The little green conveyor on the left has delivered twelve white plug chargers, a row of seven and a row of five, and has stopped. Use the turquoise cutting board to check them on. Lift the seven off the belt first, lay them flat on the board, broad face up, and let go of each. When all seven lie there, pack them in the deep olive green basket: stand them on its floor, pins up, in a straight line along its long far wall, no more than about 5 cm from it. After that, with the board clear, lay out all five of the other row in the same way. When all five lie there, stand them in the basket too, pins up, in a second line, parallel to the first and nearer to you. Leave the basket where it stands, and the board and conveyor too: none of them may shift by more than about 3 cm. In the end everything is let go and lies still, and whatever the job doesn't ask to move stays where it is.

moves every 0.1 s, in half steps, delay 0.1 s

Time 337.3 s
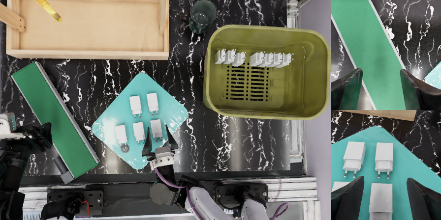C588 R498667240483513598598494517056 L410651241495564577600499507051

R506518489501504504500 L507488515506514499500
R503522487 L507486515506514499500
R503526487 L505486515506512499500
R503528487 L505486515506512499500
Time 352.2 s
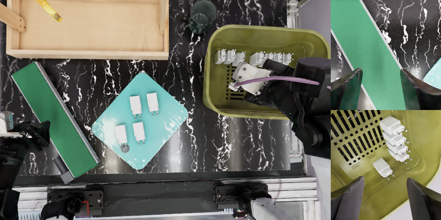C588 R571636275500583556527446580056 L411650243500563578600499500051

R433456492534516517500
R435458492537518518500
R423462486539518520500
R432462488534514517500
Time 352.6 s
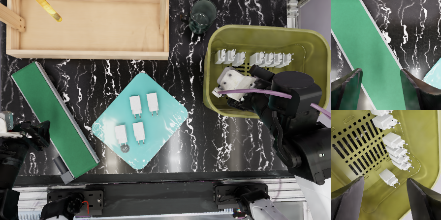C588 R560634272497577564534441573056 L411650243500563578600499500051

R433460492537516520500
R435462494538518522500
R423470486539518526500
R434468490534516523500
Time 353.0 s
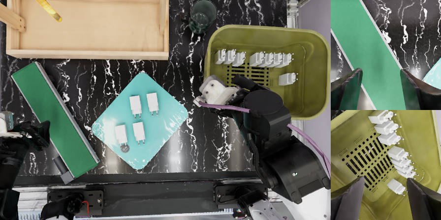C588 R548633269494570571541436566056 L411650243500563578600499500051

R437470491537518527500
R437474493537520529500
R427484485537520531500
R436478489535516527500
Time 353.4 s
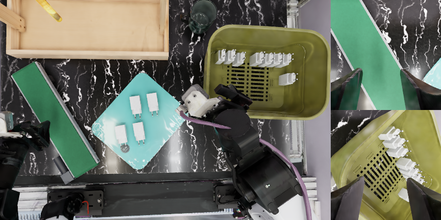C588 R537635266491562578549435558056 L411650243500563578600499500051

R441480491536518531500
R443486492534522533500
R433498486535522537500
R442492488532518532500
